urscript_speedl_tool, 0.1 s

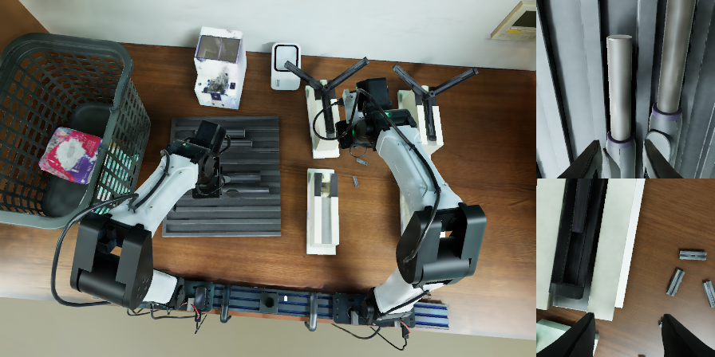R 214 775 367, -7 93 37, 97 -2 22, 39. L -142 830 240, 2 100 7, -2 -7 100, 24. Camera 897, 1 95 30, 100 -1 0

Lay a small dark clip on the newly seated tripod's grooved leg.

speedl(in_tool([-0.155, 0.025, -0.021, 0.05, 0.00, -0.17]), a=5) # right
rq_move(151) # right
speedl(in_tool([0.000, 0.000, 0.000, 0.00, 0.00, 0.00]), a=5) # left
rq_move(193) # left
